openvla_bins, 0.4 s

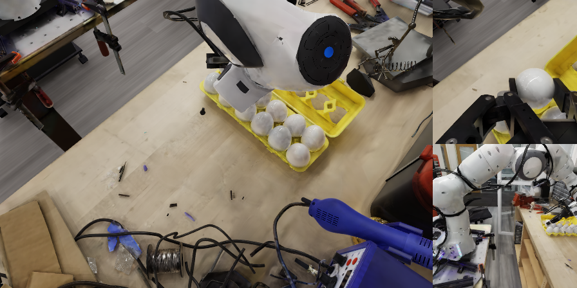R 28 -176 622, -25 -24 94, 97 -8 23, 45. Camera 554, 1 -45 -89

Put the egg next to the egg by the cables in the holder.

128 130 131 128 128 128 17
